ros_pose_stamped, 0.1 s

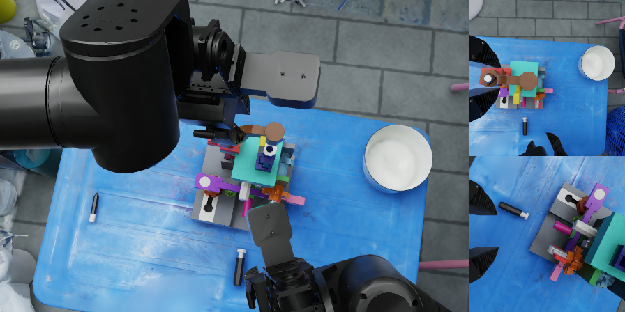R 198 -56 126, 23 9 -97, 30 -95 -2, 38. L 379 1 318, -3 -24 -97, -99 16 -1, 24. Camera 172 0 1089, 21 0 -98, 1 -100 0
right_pose: {position: {x: 0.1983, y: -0.0563, z: 0.1257}, orientation: {x: -0.981, y: -0.148, z: -0.123, w: 0.029}}
right_gripper: {position: 0.0381}
left_pose: {position: {x: 0.3792, y: 0.0014, z: 0.3183}, orientation: {x: 0.643, y: -0.757, z: 0.080, w: 0.089}}
left_gripper: {position: 0.0245}

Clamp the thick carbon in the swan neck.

right_pose: {position: {x: 0.1937, y: -0.0257, z: 0.1013}, orientation: {x: -0.999, y: -0.018, z: -0.046, w: 0.015}}
right_gripper: {position: 0.0386}
left_pose: {position: {x: 0.3769, y: 0.0014, z: 0.3171}, orientation: {x: 0.643, y: -0.756, z: 0.078, w: 0.091}}
left_gripper: {position: 0.0250}
